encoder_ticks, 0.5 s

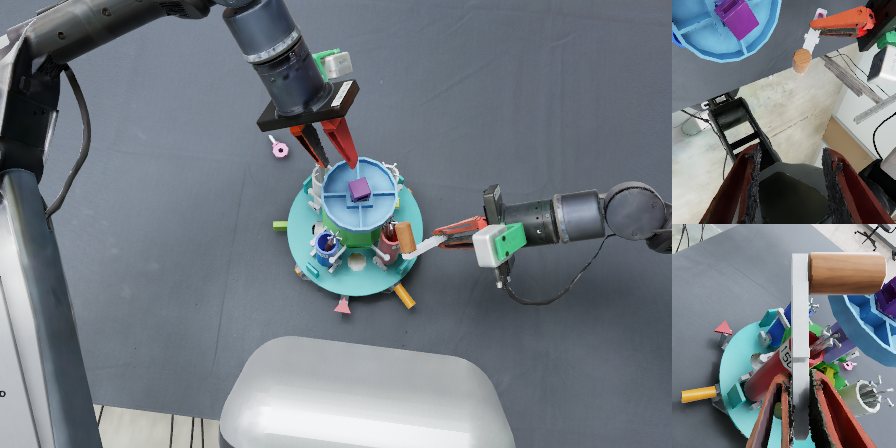R joints 29 126 -64 42 -39 -95, 373 -104 231, -13 88 -45, 82 35 45, 8. L joints -56 159 -100 -51 85 -52, 406 50 385, -47 -47 -75, -1 -84 54, 31. Camera 159 23 1027, 26 3 -96, 10 -99 0
2378,3483,1322,2522,1602,971,8,1410,3858,907,1463,3020,1459,31

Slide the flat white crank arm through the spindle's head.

2403,3542,1266,2610,1572,871,0,1410,3858,907,1463,3020,1459,32
